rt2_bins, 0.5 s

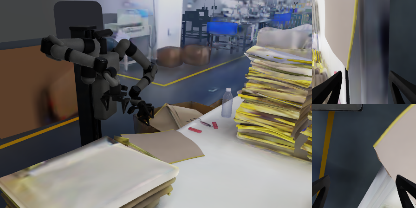R 240 -351 171, -4 2 -100, 100 1 -4, 89. L 336 -113 28, 64 -59 -49, -48 18 -86, 64. Camera 896 -1604 713, -31 89 -34, 94 33 0

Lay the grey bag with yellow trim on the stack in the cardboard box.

0 128 125 127 128 129 128 2 134 79 125 95 49 93 73
